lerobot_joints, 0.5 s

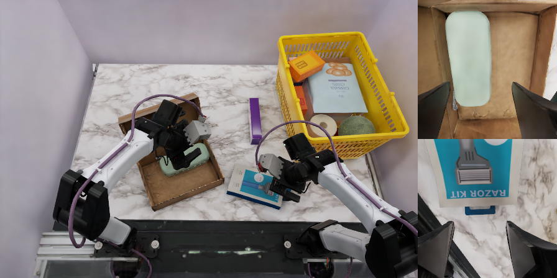R joints 22 68 43 -53 -11 -48, 177 -222 74, 10 26 -96, 95 -32 1, 65. L joints -27 86 64 -43 21 36, 278 125 120, 19 -48 -86, -92 -38 1, 80. Camera -131 38 983, 48 0 -88, 0 -100 0
{"right_j1.pos": 21.7, "right_j2.pos": 67.9, "right_j3.pos": 42.5, "right_j4.pos": -52.9, "right_j5.pos": -11.1, "right_j6.pos": -48.0, "right_grip.pos": 81, "left_j1.pos": -26.5, "left_j2.pos": 86.4, "left_j3.pos": 64.5, "left_j4.pos": -43.2, "left_j5.pos": 20.7, "left_j6.pos": 36.3, "left_grip.pos": 99}

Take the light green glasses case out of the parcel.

{"right_j1.pos": 21.8, "right_j2.pos": 67.8, "right_j3.pos": 41.9, "right_j4.pos": -53.7, "right_j5.pos": -11.4, "right_j6.pos": -47.8, "right_grip.pos": 82, "left_j1.pos": -26.5, "left_j2.pos": 86.4, "left_j3.pos": 64.5, "left_j4.pos": -43.2, "left_j5.pos": 20.7, "left_j6.pos": 36.3, "left_grip.pos": 100}
